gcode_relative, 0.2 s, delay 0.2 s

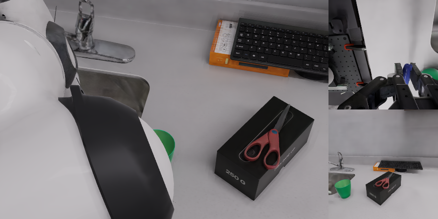R 338 159 112, -9 -25 -96, 99 -12 -6, 14. Camera -196 -78 885, 65 11 -75, 17 -99 0

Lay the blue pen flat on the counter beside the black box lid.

G91 G1 X5.1 Y-18.7 Z9.4 A0.0 B0.0 C0.0 S0.0
